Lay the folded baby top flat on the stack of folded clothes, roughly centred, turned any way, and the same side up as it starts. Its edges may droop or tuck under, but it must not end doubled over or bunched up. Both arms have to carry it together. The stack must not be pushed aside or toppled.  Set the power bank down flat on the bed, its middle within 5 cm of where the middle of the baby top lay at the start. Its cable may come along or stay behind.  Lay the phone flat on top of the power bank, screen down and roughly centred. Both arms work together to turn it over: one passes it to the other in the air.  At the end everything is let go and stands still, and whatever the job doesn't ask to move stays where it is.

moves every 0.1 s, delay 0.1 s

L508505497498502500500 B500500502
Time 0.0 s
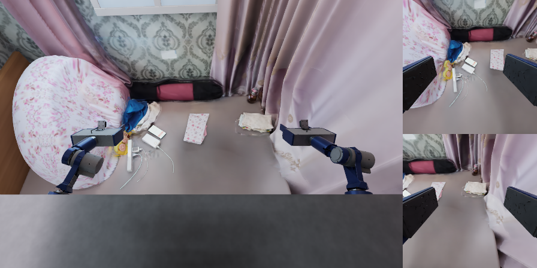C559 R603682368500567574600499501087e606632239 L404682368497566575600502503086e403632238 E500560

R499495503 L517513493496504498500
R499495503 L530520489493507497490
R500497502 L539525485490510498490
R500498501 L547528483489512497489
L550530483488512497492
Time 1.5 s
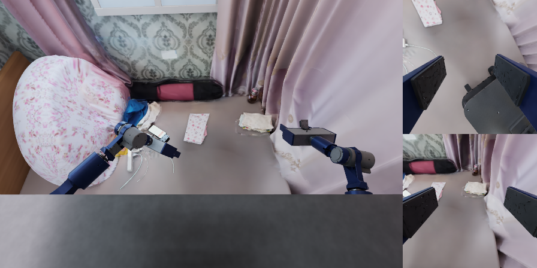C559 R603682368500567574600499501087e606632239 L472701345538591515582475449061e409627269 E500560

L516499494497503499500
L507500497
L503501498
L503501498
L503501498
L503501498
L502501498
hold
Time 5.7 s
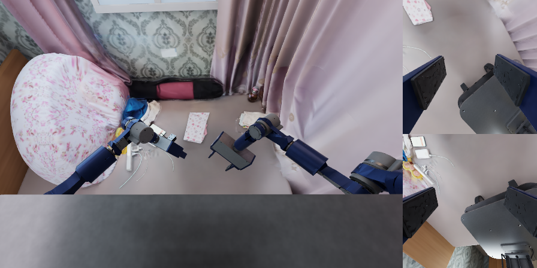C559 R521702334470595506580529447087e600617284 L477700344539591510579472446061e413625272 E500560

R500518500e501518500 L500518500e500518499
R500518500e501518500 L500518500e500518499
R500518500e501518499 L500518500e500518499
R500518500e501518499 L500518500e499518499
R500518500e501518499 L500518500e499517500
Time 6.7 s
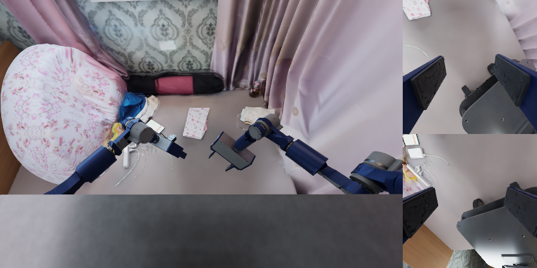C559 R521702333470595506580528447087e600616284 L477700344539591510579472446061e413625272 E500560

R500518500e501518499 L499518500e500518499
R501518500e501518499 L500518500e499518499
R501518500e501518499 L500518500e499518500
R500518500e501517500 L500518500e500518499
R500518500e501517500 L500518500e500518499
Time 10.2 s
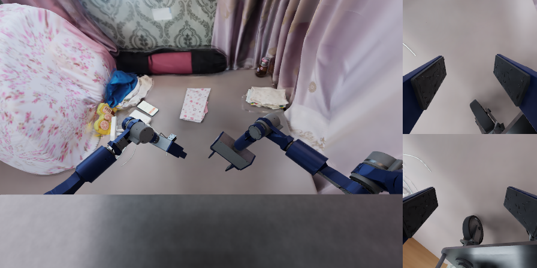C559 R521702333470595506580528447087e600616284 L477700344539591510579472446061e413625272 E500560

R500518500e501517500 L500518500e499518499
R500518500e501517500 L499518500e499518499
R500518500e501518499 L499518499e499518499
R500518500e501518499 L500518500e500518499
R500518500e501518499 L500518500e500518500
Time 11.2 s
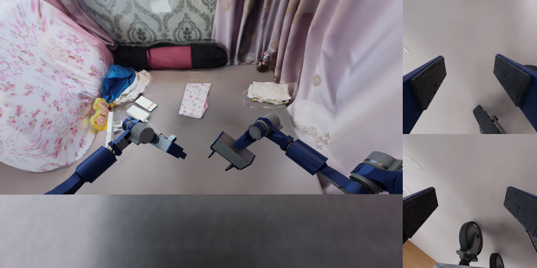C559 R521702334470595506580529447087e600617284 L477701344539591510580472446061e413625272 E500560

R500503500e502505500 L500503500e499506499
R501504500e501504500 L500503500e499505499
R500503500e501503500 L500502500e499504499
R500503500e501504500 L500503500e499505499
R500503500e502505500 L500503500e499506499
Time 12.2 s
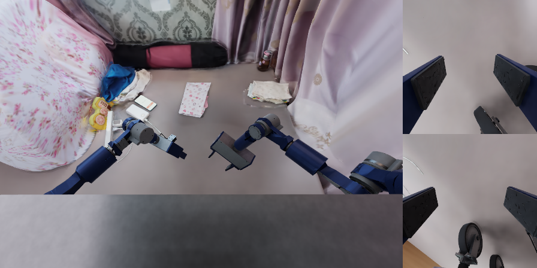C559 R522702334470595506580529447087e600616284 L477701344539591510579472446061e413625272 E500560

R500503500e502503500 L500502500e500503499
Re501501500 Le500501499
Re501501499 Le499501499
Re501501499 Le499501500
Re501501499 Le499501499
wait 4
B504498502
B509496504
B513493505
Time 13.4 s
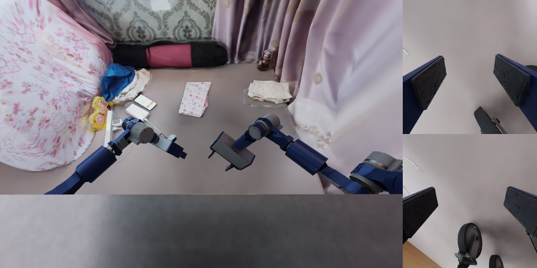C559 R521702333470595506580529447087e600616284 L477700344539591510579472446061e413625273 E500560

B516491506
B517490506
B517490506
B517491507
B517491507
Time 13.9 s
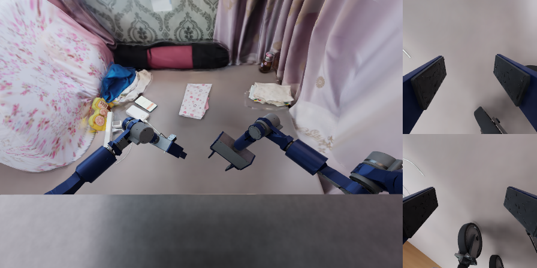C559 R521702334470595506580529447087e600616284 L477700344539591510579472446061e413625272 E500560

B517491507
B517490507
B517490507
B517490507
B517490506
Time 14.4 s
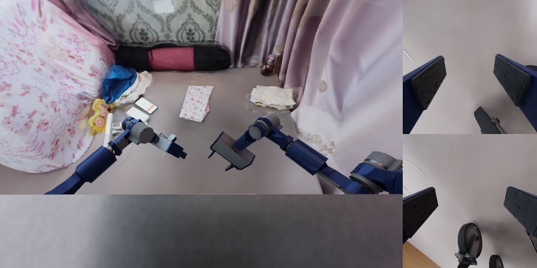C559 R521702334470595506580529447087e600616284 L477700344539591510579472446061e413625272 E500560

B517490506
B517490507
B517490507
B517491507
B517491507
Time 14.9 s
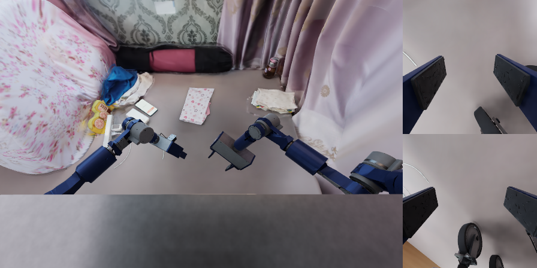C559 R521702334470595506580529447087e600616284 L477700344539591510579472446061e413625272 E500560

B517491507
B517490507
B517490507
B517490506
B517490506
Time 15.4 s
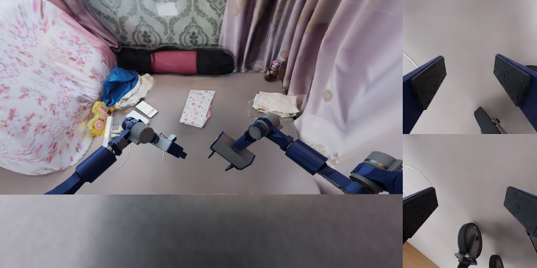C559 R521702334470595506580529447087e600616284 L477700344539591510579472446061e413625272 E500560

B517490507
B517490507
B517490507
B517491507
B517491506
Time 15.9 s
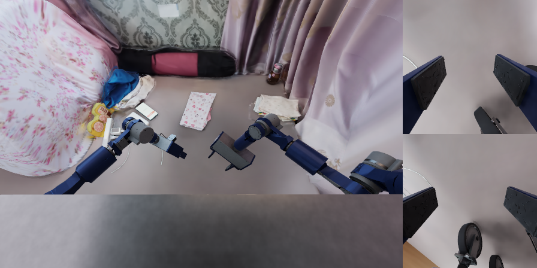C559 R521702334470595506580529447087e600616284 L477700344539591510579472446061e413625272 E500560

B517491506
B517490507
B517490507
B517490507
B517490507
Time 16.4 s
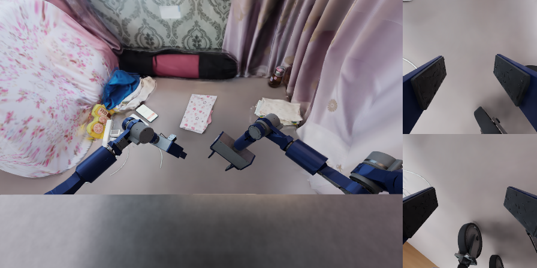C559 R521702334470595506580529447087e600616284 L477700344539591510579472446061e413625272 E500560

B517490507
B517490507
B517490507
B517490506
B517491506
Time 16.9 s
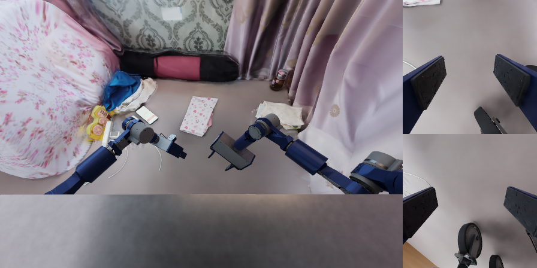C559 R521702334470595506580529447087e600616284 L477700344539591510579472446061e413625272 E500560

B517491507
B517491507
B517490507
B517490507
B517490506
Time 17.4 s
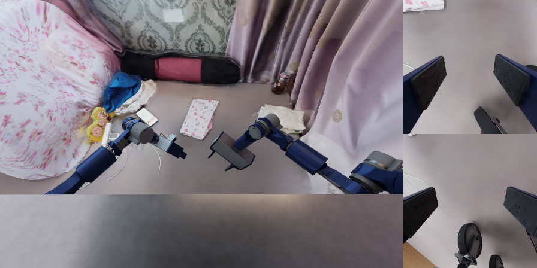C559 R521702334470595506580529447087e600616284 L477700344539591510579472446061e413625272 E500560

B517490506
B517490507
B517490507
B517490507
B517490507
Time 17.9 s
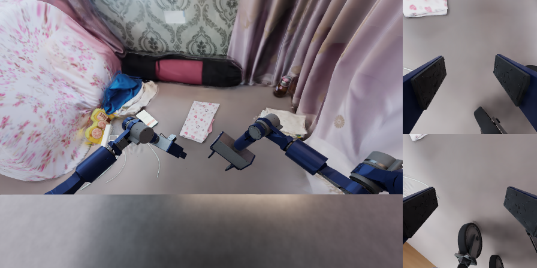C559 R521702334470595506580529447087e600616284 L477700344539591510579472446061e413625272 E500560

B517490507
B517490506
B517491506
B517491507
B517491507
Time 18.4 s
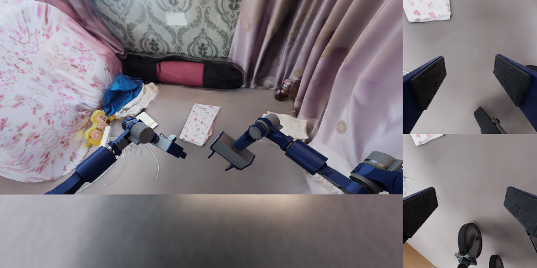C559 R521702334470595506580529447087e600616284 L477700344539591510579472446061e413625272 E500560

B517490507
B517490507
B517490507
B517490506
B517490507
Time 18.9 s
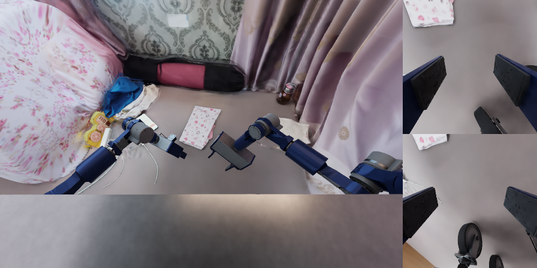C559 R521702334470595506580529447087e600616284 L477700344539591510579472446061e413625272 E500560

B516490507
B516490507
B516490507
B517490507
B517490506
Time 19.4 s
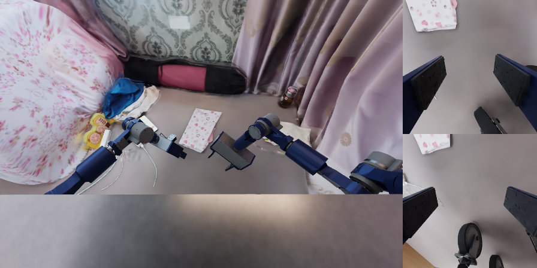C559 R521702334470595506580529447087e600616284 L477700344539591510579472446061e413625272 E500560

B517491506
B517491507
B517491507
B517490507
B517490507
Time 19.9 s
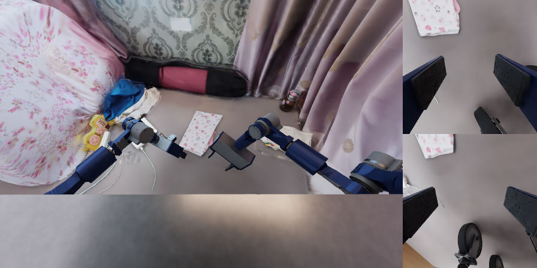C559 R521702334470595506580529447087e600616284 L477700344539591510579472446061e413625272 E500560

B517490507
B517490507
B517490506
B517490506
B517490507
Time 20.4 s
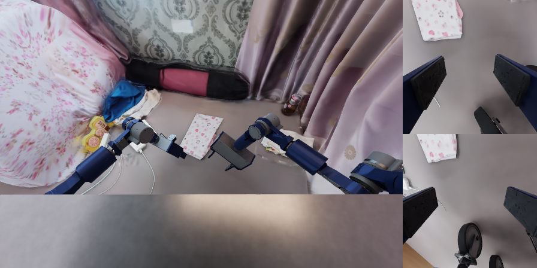C559 R521702334470595506580529447087e600616284 L477700344539591510579472446061e413625272 E500560

B516490507
B516490507
B516490507
B517490507
B517491506
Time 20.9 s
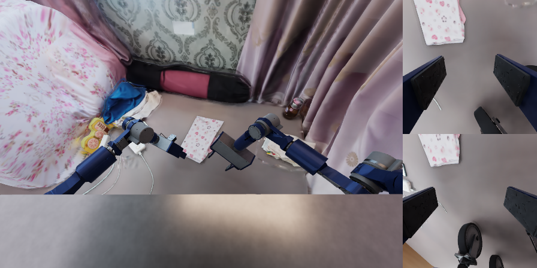C559 R521702334470595506580529447087e600616284 L477700344539591510579472446061e413625272 E500560

B517491506
B517491507
B517490507
B517490507
B517490507
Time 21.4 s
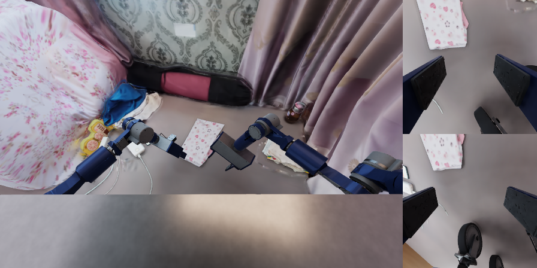C559 R521702334470595506580529447087e600616284 L477700344539591510579472446061e413625272 E500560

B517490506
B516490506
B516490507
B516490507
B517490507
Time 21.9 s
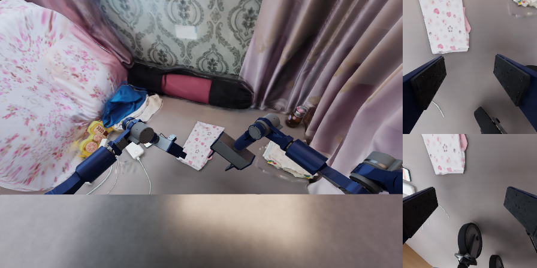C559 R521702334470595506580529447087e600616284 L477700344539591510579472446061e413625272 E500560

B517490507
B517490507
B517490506
B517490507
B517490507
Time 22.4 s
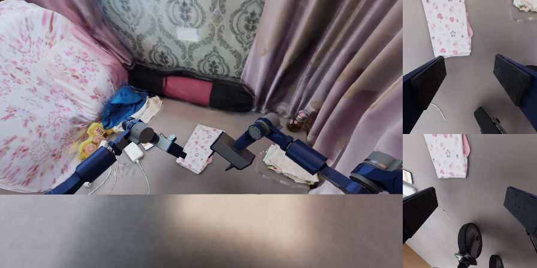C559 R521702334470595506580529447087e600616284 L477700344539591510579472446061e413625272 E500560

B517490507
B516491507
B516491507
B516491507
B517490506
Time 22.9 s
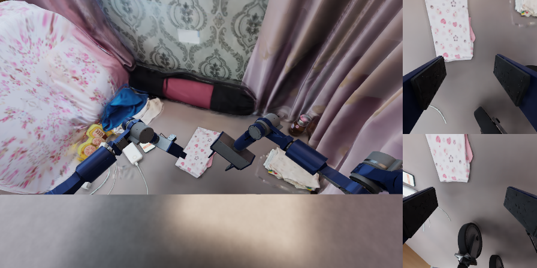C559 R521702334470595506580529447087e600616284 L477700344539591510579472446061e413625272 E500560

B517490506
B517490507
B517490507
B516490507
B516490507
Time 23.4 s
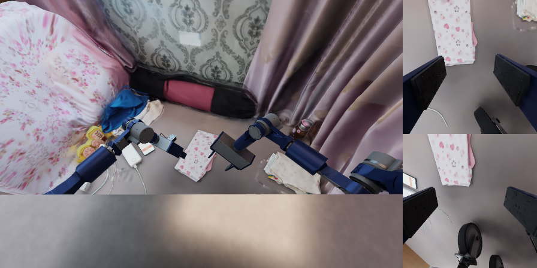C559 R521702334470595506580529447087e600616284 L477700344539591510579472446061e413625272 E500560

B516490507
B517490506
B517490506
B517490507
B517490507
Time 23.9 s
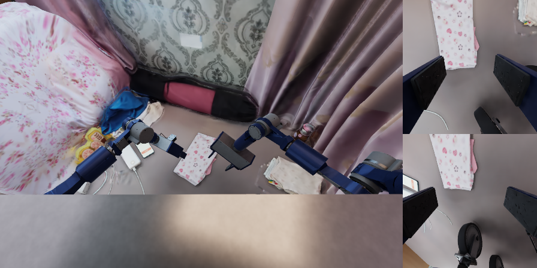C559 R521702334470595506580529447087e600616284 L477700344539591510579472446061e413625272 E500560

B517490507
B517490507
B516490507
B516490507
B516490507
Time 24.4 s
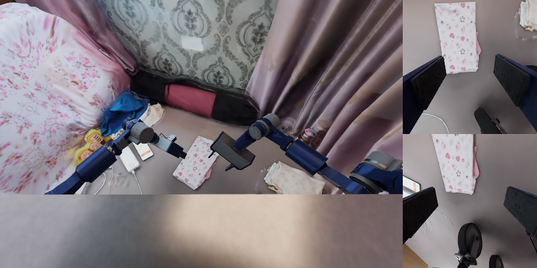C559 R521702334470595506580529447087e600616284 L477700344539591510579472446061e413625272 E500560

B516491506
B517491506
B517491507
B517490507
B517490507
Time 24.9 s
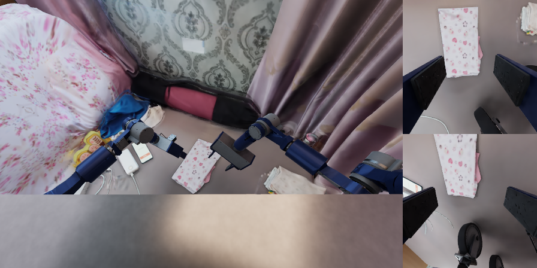C559 R521702334470595506580529447087e600616284 L477700344539591510579472446061e413625272 E500560

B517490507
B516490506
B516490506
B516490507
B517490507
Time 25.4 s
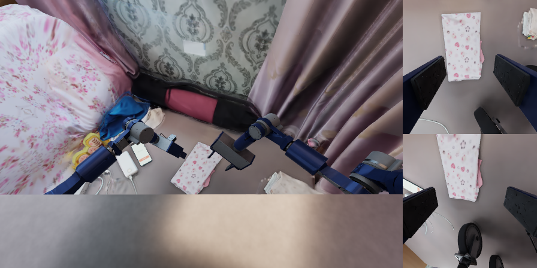C559 R521702334470595506580529447087e600616284 L477700344539591510579472446061e413625272 E500560

B517490507
B517490507
B517490507
B516490507
B516490506
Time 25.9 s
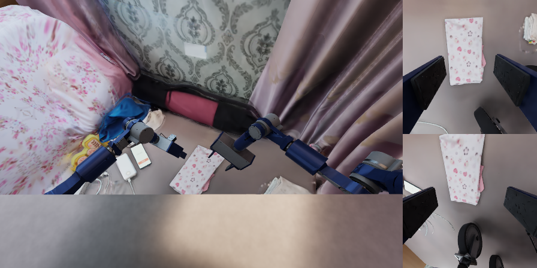C559 R521702334470595506580529447087e600616284 L477700344539591510579472446061e413625272 E500560

B516490507
B516490507
B512493505
B508495503
hold
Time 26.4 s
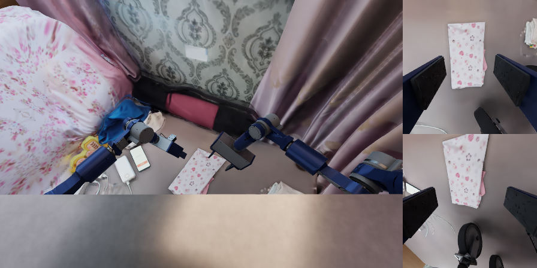C559 R521702334470595506580529447087e600617284 L477700344539591510579472446061e413625272 E500560

hold
hold
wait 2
R500507500e501508500 L500508500e499508499
R500514500e501515500 L500515500e500515499
R500518500e501518499 L500518500e500518499
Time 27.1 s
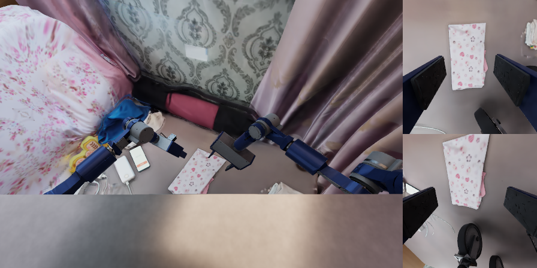C559 R521702334470595506580529447087e600616284 L477700344540591511579472446061e413625273 E500560

R500518500e501518499 L500518500e499517500
R500518500e501518499 L500518500e499517500
R500518500e501518499 L500518500e500518499
R500518500e501518500 L500518500e500518499
R500518500e501517500 L500518500e500518499
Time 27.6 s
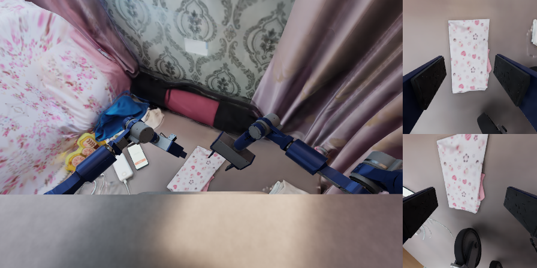C559 R521702334470595506580529447087e600616284 L478700344540591510579472446061e413625273 E500560

R500518500e501517499 L500518500e499517499
R500518500e501518499 L500518500e499518499
R500517500e501518499 L500518500e499518499
R500518500e501518499 L500518500e500518499
R501518500e501518499 L500518500e500518499
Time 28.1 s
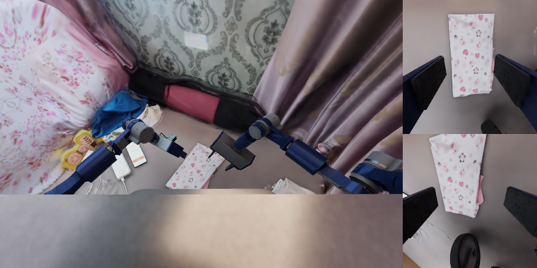C559 R521702334470595506580529447087e600616284 L478700344539591510579472446061e413625273 E500560

R500518500e501518499 L500518500e499518499
R500518500e501517500 L500518500e499518499
R500518500e501517500 L500518500e500518499
R500518500e501518499 L500517500e500518499
R500518500e500518499 L500517500e499518499
